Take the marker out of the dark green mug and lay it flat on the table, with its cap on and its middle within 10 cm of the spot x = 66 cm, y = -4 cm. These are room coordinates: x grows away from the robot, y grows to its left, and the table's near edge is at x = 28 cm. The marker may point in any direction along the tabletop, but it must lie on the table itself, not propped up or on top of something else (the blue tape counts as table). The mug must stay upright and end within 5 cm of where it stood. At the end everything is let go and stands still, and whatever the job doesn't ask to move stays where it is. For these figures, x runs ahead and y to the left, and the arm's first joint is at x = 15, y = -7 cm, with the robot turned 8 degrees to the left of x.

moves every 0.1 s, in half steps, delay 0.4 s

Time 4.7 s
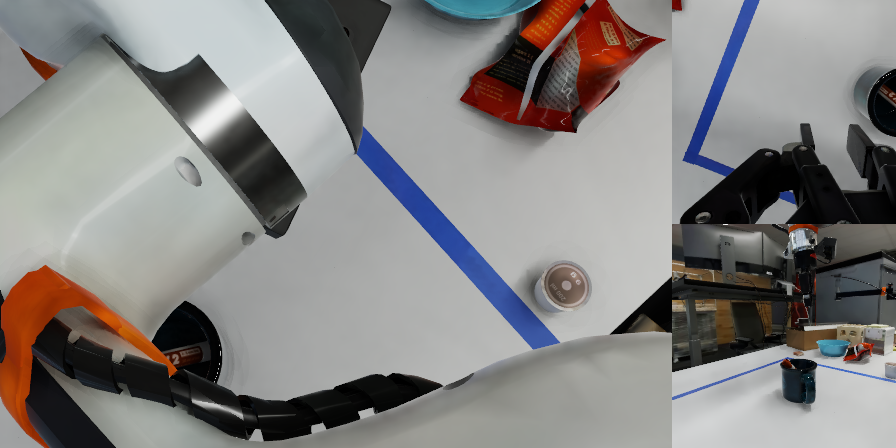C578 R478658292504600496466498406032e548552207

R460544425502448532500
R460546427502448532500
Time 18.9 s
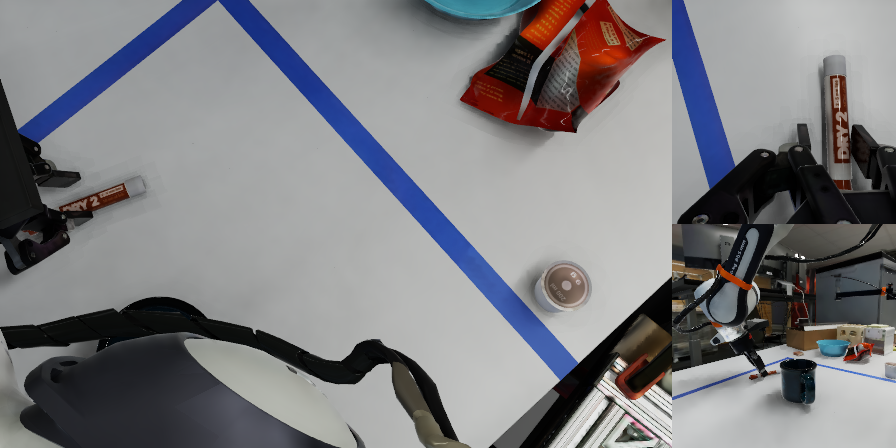C578 R439713304547586518535501406037e483582232

R510448483497498496500
R514468486495498495500
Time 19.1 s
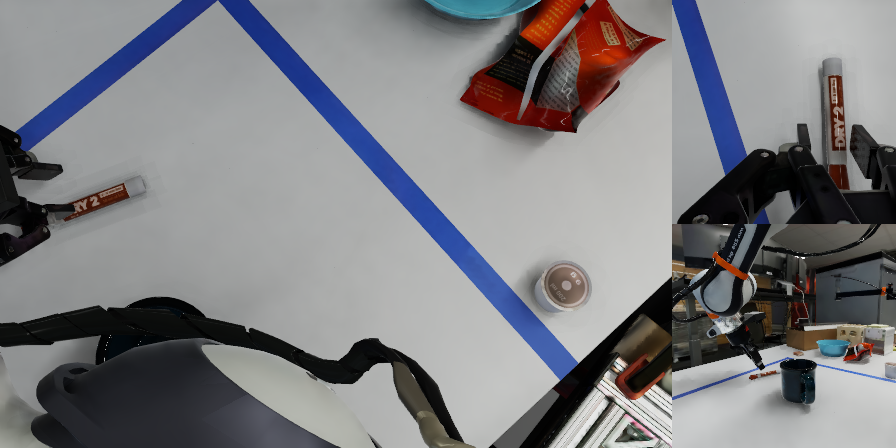C578 R436705303546587518534502406037e485579231

R517478488495498495500
R515478488495498495500
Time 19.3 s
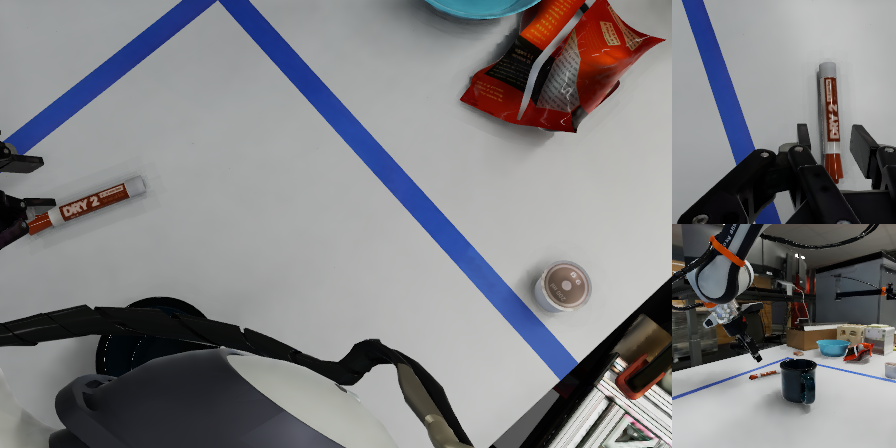C578 R435700303546587518534502406037e487578231

R515478488497496494500
R511478489
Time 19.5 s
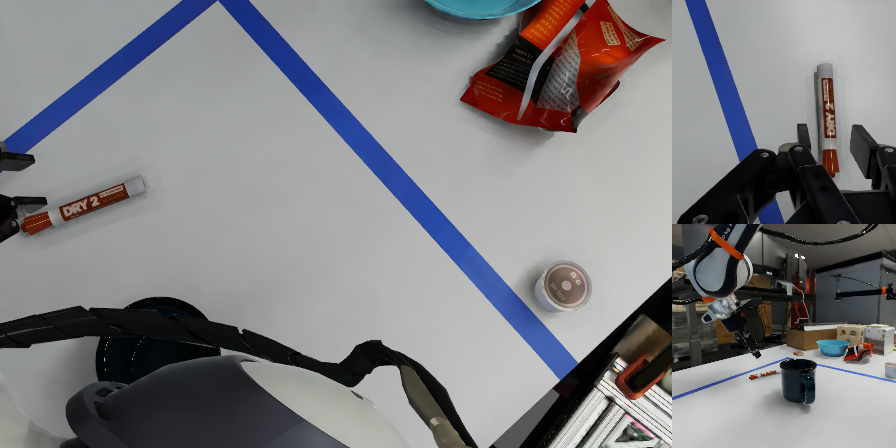C578 R435699303546587518533502406037e487577231

R507482491
R505486493
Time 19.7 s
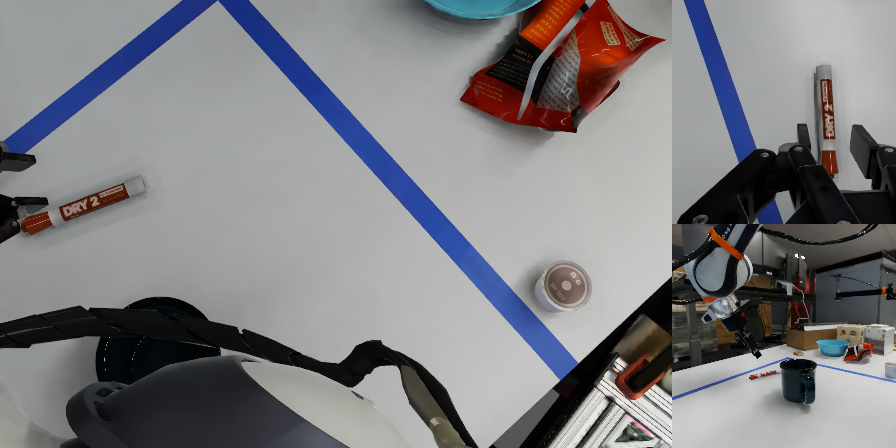C578 R436699302547586518533501406037e487577230

R506494497
R508500499
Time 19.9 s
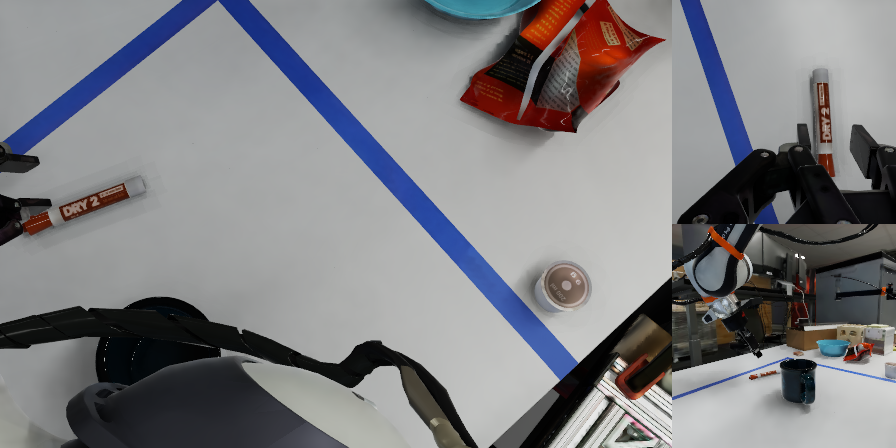C578 R436698302548586518534501406037e488576230

R506504501
R504504501
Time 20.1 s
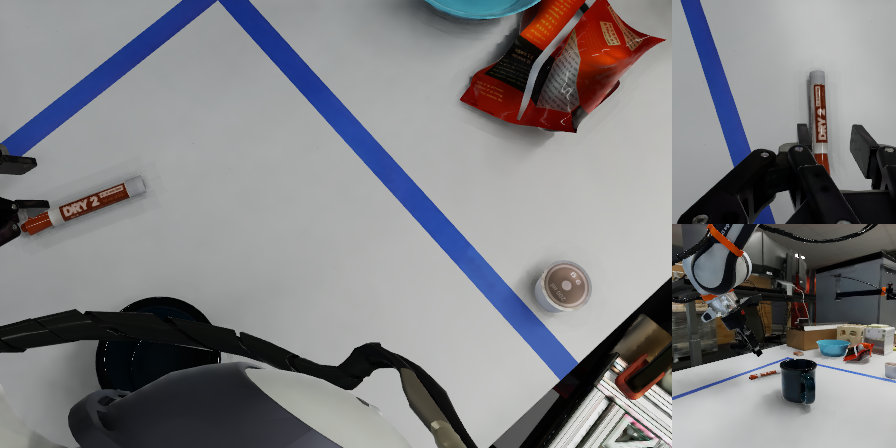C578 R436696301548586518535500406037e488576230

R501504504
R499502504
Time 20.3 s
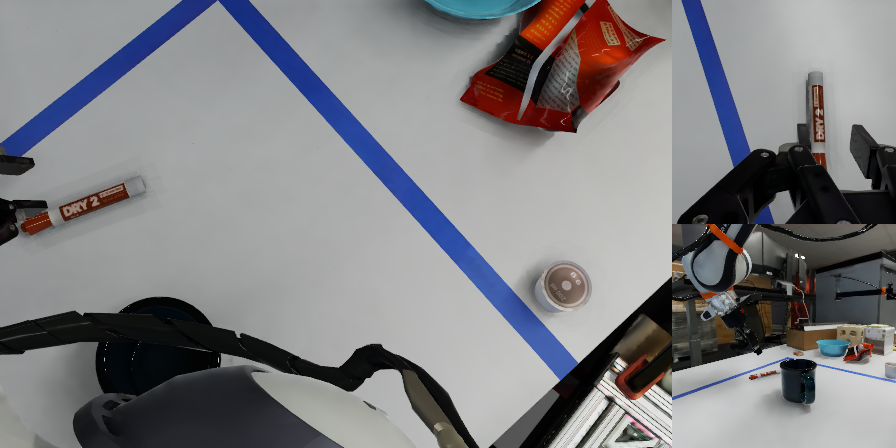C578 R436696301548586518535500406037e488575230

R497502504
R494502503
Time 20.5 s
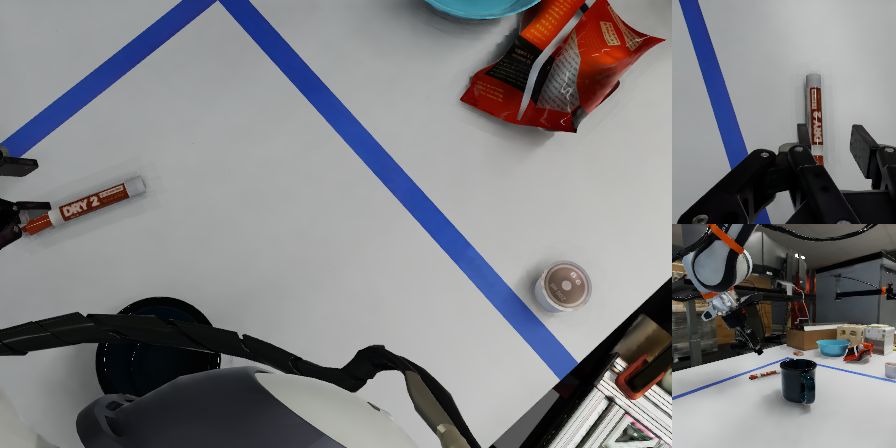C578 R437696301548586518535499406037e489575230

R494502503
R494502501
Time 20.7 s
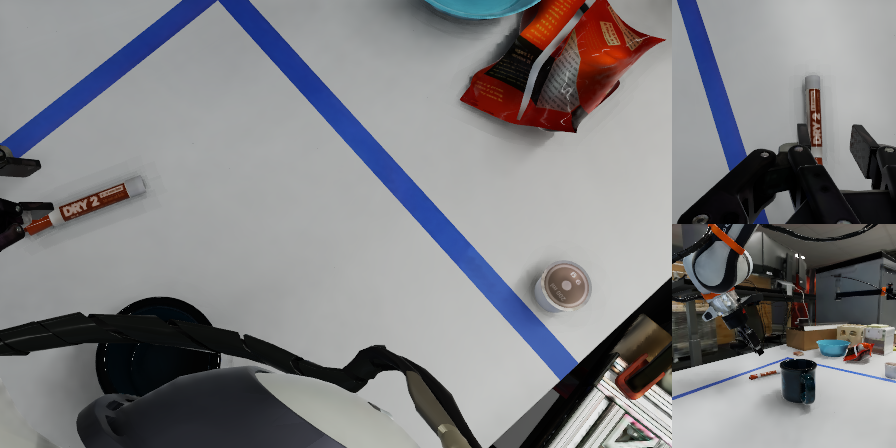C578 R438696301549586518535499406037e489575230

R496502503
R496502503
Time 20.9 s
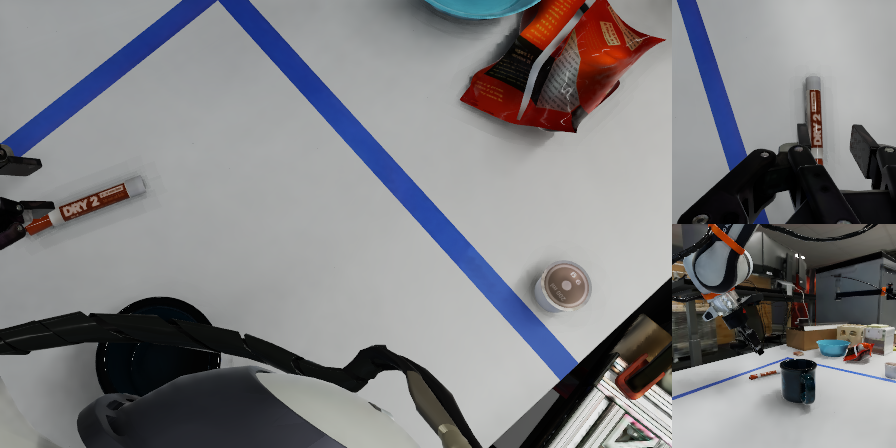C578 R437696301548586518535500406037e489575229

hold
hold
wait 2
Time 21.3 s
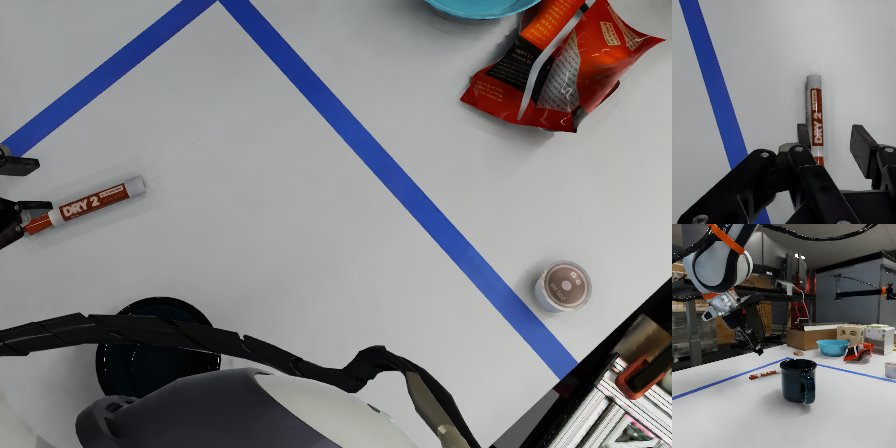C578 R437696301548586518535500406037e489575229

hold
hold
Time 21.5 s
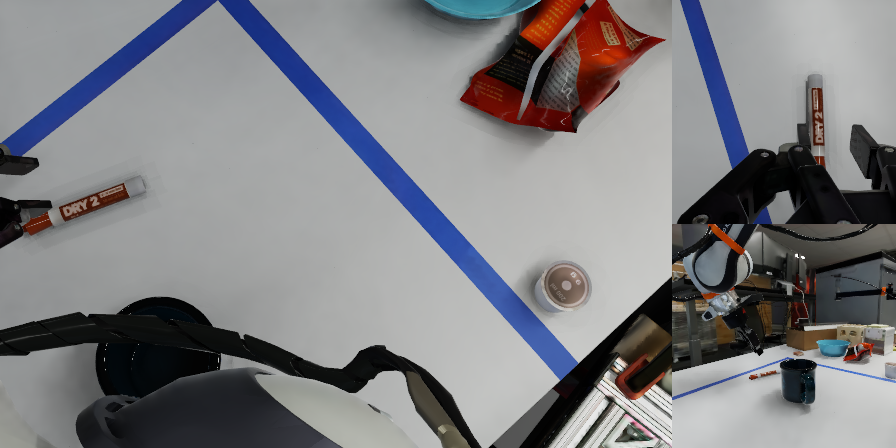C578 R437696301548586518535500406037e489575229

hold
hold
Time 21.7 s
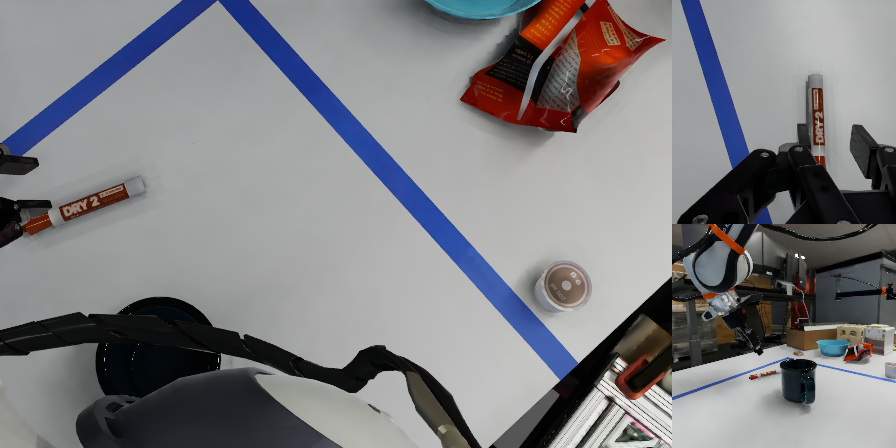C578 R437696301548586518535500406037e489575229

hold
hold
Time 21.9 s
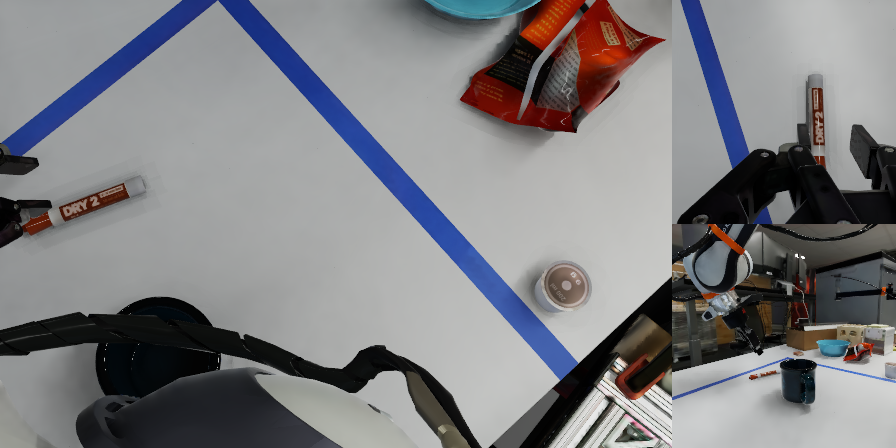C578 R437696301548586518535500406037e489575229

hold
hold
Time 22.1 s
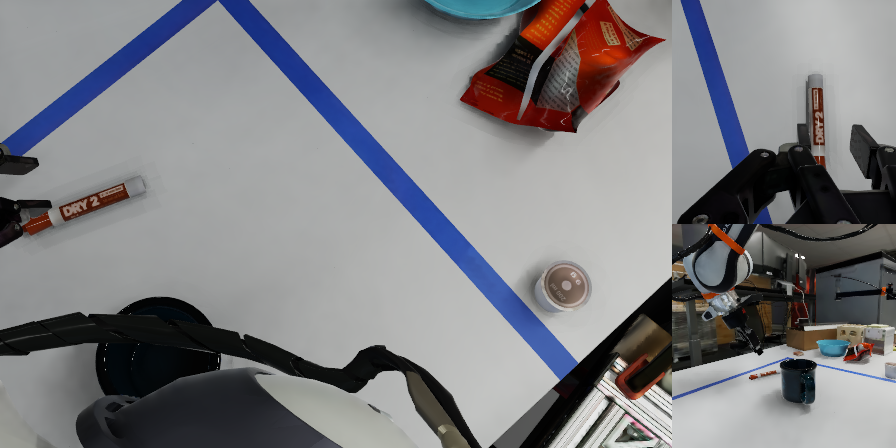C578 R437696301548586518535500406037e489575229

hold
hold
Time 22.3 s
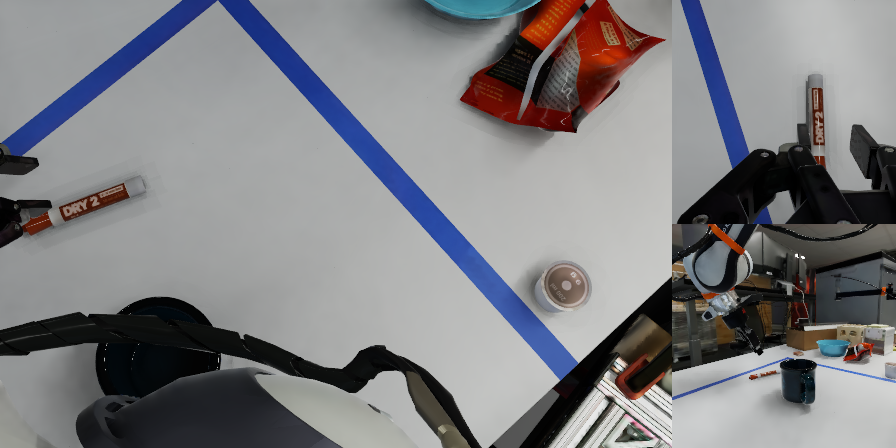C578 R437696301548586518535500406037e489575229

done
